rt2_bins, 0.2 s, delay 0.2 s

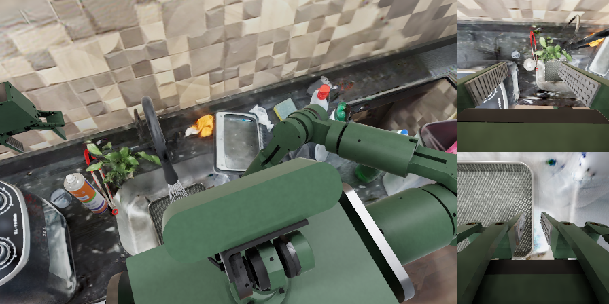R 434 -46 -108, 31 2 -95, 7 -100 0, 29. L 527 320 415, 21 0 -98, 0 -100 0, 85. Base. Camera 17 52 1031, 46 -18 -87, -36 -93 0

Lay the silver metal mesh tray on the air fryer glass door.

0 131 128 120 128 128 128 164 128 128 128 128 128 128 0 128 128 128
